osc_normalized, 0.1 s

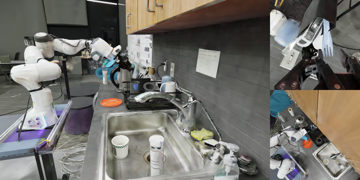R 603 180 342, 76 6 -64, -35 88 -33, 39. Camera 374 -1026 556, 20 93 -30, 98 -21 -1

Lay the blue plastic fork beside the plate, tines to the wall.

[0.000, 0.000, 0.000, 0.000, 0.000, 0.000, 0.11]
